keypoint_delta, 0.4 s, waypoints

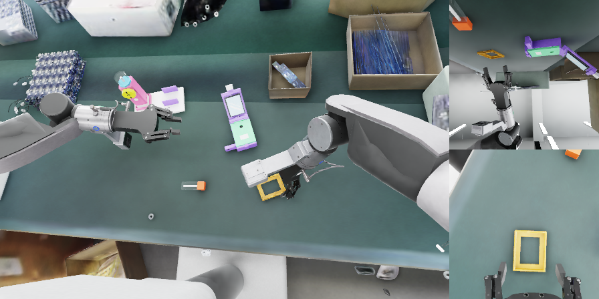R 14 684 156, -36 92 -12, -32 -1 95, 70. L -217 530 261, 96 26 -6, 6 0 100, 25. Camera 737, -17 92 34, 98 18 0

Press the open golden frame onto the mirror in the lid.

R486538495502499495500500504 L500500500500500504500500495
